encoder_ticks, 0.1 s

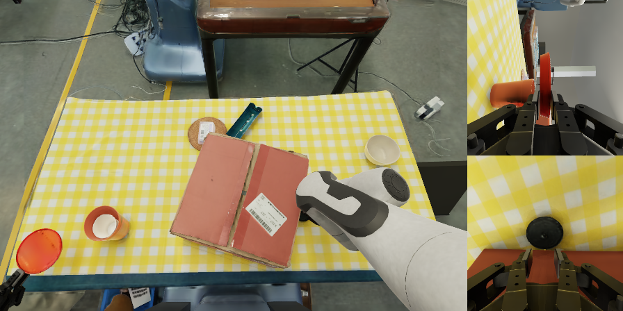R joints 39 0 -43 -157 38 156 22, 396 -268 91, 8 24 -97, -95 30 0, 30. L joints 75 30 18 -137 -62 75 37, 205 532 154, 87 -49 0, 0 0 100, 14. Camera 228 -34 876, 40 0 -91, -1 -100 -1
2491,2053,1553,263,2482,3822,2302,30,2907,2387,2251,487,1345,2906,2468,14

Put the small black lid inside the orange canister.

2493,2052,1552,260,2482,3823,2302,30,2907,2387,2251,487,1345,2906,2468,0
